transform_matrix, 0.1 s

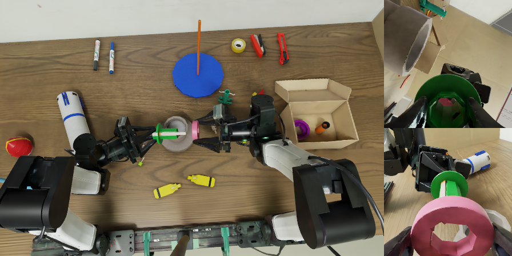R 286 -55 160, 9 99 -14, 98 -12 -18, 60. L 296 76 133, 39 -92 -8, 41 9 91, 30. Camera 54 -25 835, 34 -2 -94, -7 -100 0
right matrix: 0.193 0.977 0.092 0.286 0.117 -0.116 0.986 -0.055 0.974 -0.180 -0.137 0.160; gripper: 0.060
left matrix: 0.826 0.409 0.388 0.296 0.386 0.092 -0.918 0.076 -0.411 0.908 -0.082 0.133; gripper: 0.030

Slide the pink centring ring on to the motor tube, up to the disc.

right matrix: 0.243 0.967 0.084 0.286 0.116 -0.115 0.987 -0.049 0.963 -0.230 -0.140 0.151; gripper: 0.019
left matrix: 0.825 0.411 0.388 0.296 0.386 0.092 -0.918 0.076 -0.412 0.907 -0.083 0.133; gripper: 0.000
